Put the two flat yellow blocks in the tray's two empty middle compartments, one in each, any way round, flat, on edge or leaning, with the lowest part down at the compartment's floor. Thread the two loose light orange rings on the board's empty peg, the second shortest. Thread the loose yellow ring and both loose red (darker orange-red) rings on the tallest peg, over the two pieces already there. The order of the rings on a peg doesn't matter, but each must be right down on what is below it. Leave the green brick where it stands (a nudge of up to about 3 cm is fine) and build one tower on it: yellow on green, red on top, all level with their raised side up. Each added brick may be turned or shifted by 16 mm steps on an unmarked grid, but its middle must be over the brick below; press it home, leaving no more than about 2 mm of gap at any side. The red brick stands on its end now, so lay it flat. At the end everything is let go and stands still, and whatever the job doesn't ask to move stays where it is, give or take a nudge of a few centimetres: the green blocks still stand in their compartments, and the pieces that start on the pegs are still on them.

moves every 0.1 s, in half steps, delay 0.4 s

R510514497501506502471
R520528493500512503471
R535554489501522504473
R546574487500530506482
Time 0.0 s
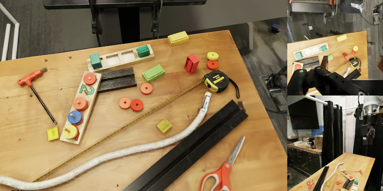C563 R493534388522597509597477504080e471476502

R551584488501532504491
R548588488501536504500
R542590488501538504500
R539592488500538506500
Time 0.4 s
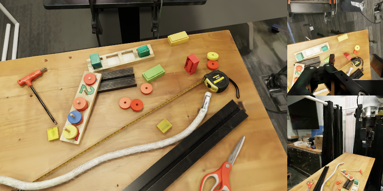C563 R496539387521597508598480497051e472475501

R529570491500530503500
R528572489500530503500
R528574489500534503500
R531586487498538504500
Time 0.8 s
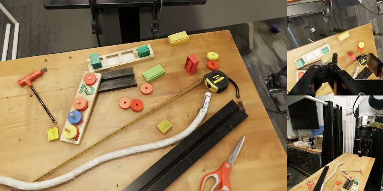C563 R503551386519598507597483484050e473475500

R526570491498530504500
R525574492501530504500
R525576489501534504500
R528586487501536504500
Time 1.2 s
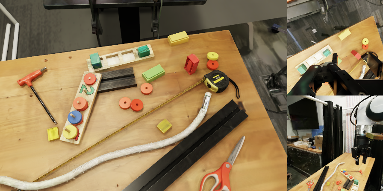C563 R507561384517598505594485471050e476474498

R522572489500530503500
R523576491501530504500
R524580488501534504500
R526588488501536504500
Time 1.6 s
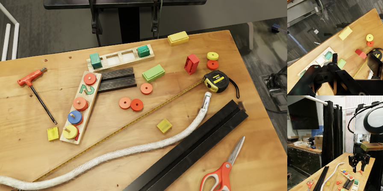C563 R511573383515599503590488458050e478473495

R522572492500530503500
R522576492500530503500
R522580489501532504500
R525590489501536504500
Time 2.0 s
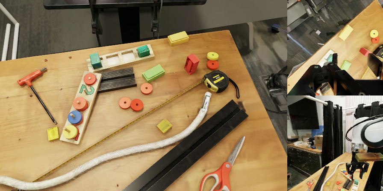C563 R515584382512599501583491446050e481471488

R521574490503530503500
R519578492503530503500
R517582489501532504500
R518592487501534507500
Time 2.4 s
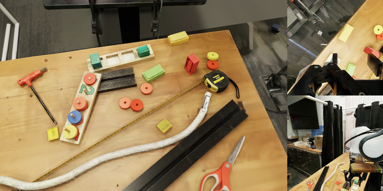C563 R518595381509600500575493435050e483469479

R515576490501526507500
R518582493501528504500
R519584489501530504500
R524592488503534503500
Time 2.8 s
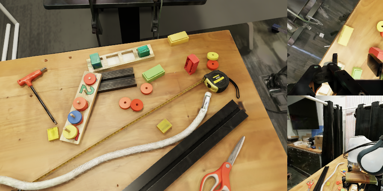C563 R521606380508600500565495424050e485469467

R525576489503528500500
R525574489503526497500
R520568486503526497500
R515562487503524500500
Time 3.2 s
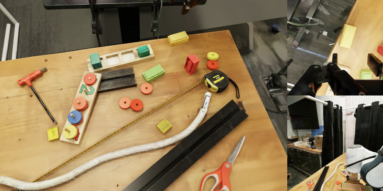C563 R523620380501600498553498415050e484470451

R516556491503522500500
R516548491501518502500
R513536491498514501500
R511528491498510501500
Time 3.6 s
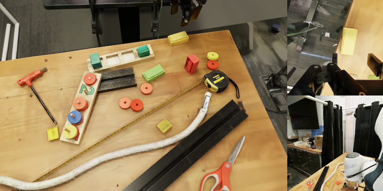C563 R524630380501600500543499410050e482474436

R508524491497506500500
R506520492
R505520493
R503522495
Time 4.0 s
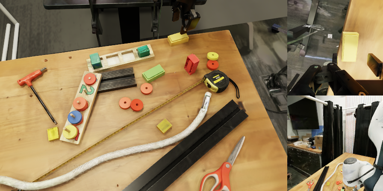C563 R526636379500600501537501407051e482478428

R503518495
R505512493
R505506493
R505502493
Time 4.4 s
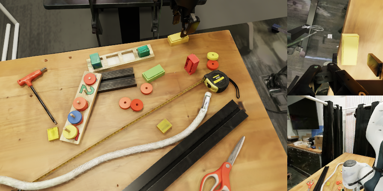C563 R526639379500600501536501407051e483480425

R502500493
R502500496
R502500496
hold
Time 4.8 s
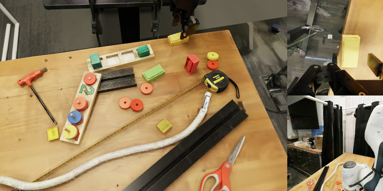C563 R526640379500600501536501407051e484481423

hold
hold
hold
hold
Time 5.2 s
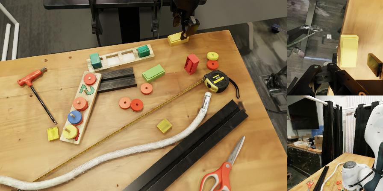C563 R527640378500600500535500406051e484481423

R498514501
R498524504
R498526504
R501528504
R501524502
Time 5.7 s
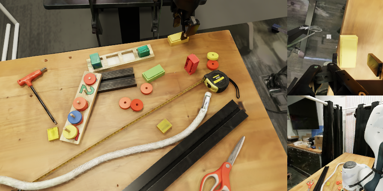C563 R527641378500600500535500406051e485481423

R502522499
R502518499
R502518499
R502518499
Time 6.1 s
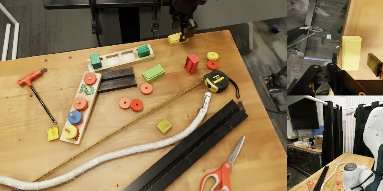C563 R526644379500600500535500406051e486483421

R502516499
R502510499
R502506499
hold
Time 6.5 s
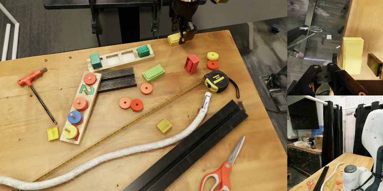C563 R526647379500600500535500406051e487485418

hold
hold
hold
hold
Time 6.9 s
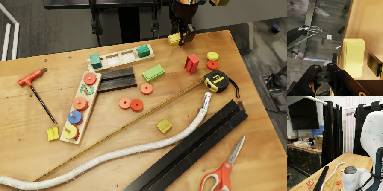C563 R526649379500600500535500406051e488486417

hold
R500498500500502500460
R500498500500502500460
R500498500500500500460
R500498500500500500460
R500500500500500500467
R498500501500500500468
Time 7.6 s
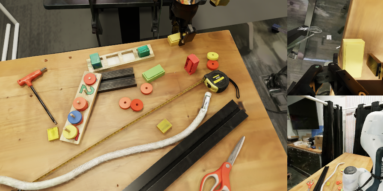C563 R526649379500600500534500406044e488486417

R498500501500500500468
R498500501
R498500501
hold
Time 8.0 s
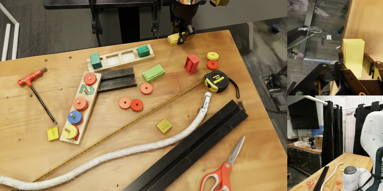C563 R527648379500600500534500406032e488486417

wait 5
R498482501
R498466501
R482446473500496500490
R463430447501490502490
R442430429503486503490
R433438421501484504490
R437450423503484503490
R457466450505488503490
R461474452505486503490
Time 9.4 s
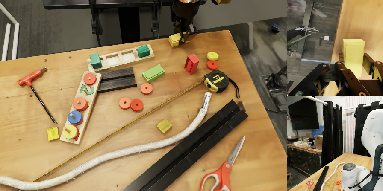C563 R526644374502600499535498406032e485484419

R462478446505486503490
R458480436507484502490
R467484449506488500490
R470498452507488499490
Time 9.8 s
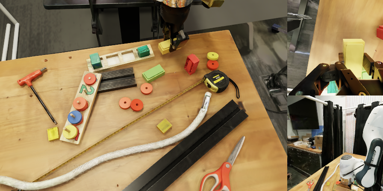C563 R517637362502600497540497408032e478482421

R476510460507490499490
R479516463509490498490
R481516466507490499490
R481516469508490501490
